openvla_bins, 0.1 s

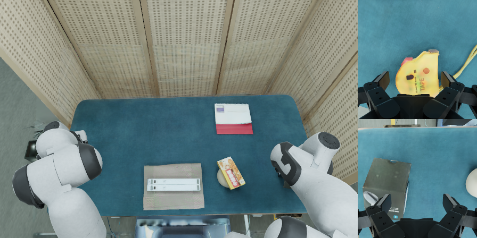R 494 234 994, 2 50 86, -100 1 1, 85. L -537 199 1217, 2 50 87, 43 78 -46, 85. Camera 1170, -2 -50 -87

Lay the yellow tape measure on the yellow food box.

128 128 128 128 128 128 255 128 128 128 128 128 128 254
